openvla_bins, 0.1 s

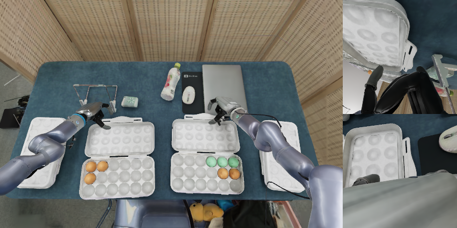R 180 7 846, -63 44 64, 6 -79 61, 67, tips 3 82 133, -3 140 149, -17 76 98, -26 86 79, -42 85 69. L -282 28 840, 74 37 57, -7 -79 61, 69, tips 17 81 133, 34 141 148, 33 79 88, 40 87 67, 56 85 58. Camera 858, 1 -36 -93

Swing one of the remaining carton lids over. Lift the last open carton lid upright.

126 127 129 129 127 127 166 128 128 128 128 128 128 128 128 128 128 128 128 128 128 128 129 128 129 128 130 127 173 128 128 128 128 128 128 128 128 128 128 128 128 128 128 128
